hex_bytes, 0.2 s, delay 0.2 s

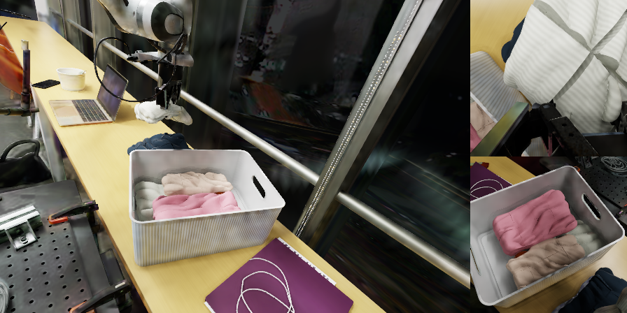R -168 315 770, -1 100 -3, 20 3 98, 50. Camera 548, 11 49 86, 98 -21 0

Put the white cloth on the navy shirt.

7E27E590F8047FA7EBE24
